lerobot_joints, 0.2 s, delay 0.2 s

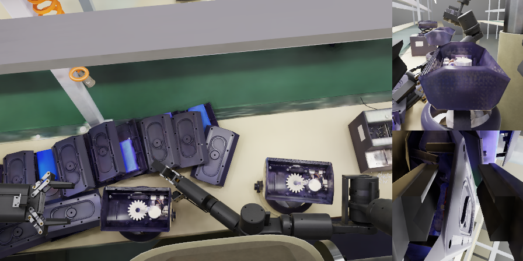R joints -70 90 6 -86 -41 42 -32, 358 113 60, 67 66 -34, 10 37 92, 27. L joints -86 -29 137 -74 22 -93 -38, 246 330 227, -12 -99 8, -99 12 -1, 76. Camera 60 37 1232, 32 -3 -95, -10 -99 0
{"right_j1.pos": -70.0, "right_j2.pos": 89.9, "right_j3.pos": 6.0, "right_j4.pos": -86.0, "right_j5.pos": -41.5, "right_j6.pos": 42.1, "right_j7.pos": -32.0, "right_grip.pos": 35, "left_j1.pos": -86.4, "left_j2.pos": -28.6, "left_j3.pos": 136.5, "left_j4.pos": -74.3, "left_j5.pos": 22.0, "left_j6.pos": -92.5, "left_j7.pos": -38.1, "left_grip.pos": 98}

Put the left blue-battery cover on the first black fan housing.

{"right_j1.pos": -73.2, "right_j2.pos": 88.3, "right_j3.pos": 7.9, "right_j4.pos": -85.7, "right_j5.pos": -53.6, "right_j6.pos": 36.4, "right_j7.pos": -21.8, "right_grip.pos": 12, "left_j1.pos": -86.4, "left_j2.pos": -28.6, "left_j3.pos": 136.5, "left_j4.pos": -74.3, "left_j5.pos": 22.0, "left_j6.pos": -92.5, "left_j7.pos": -38.1, "left_grip.pos": 100}
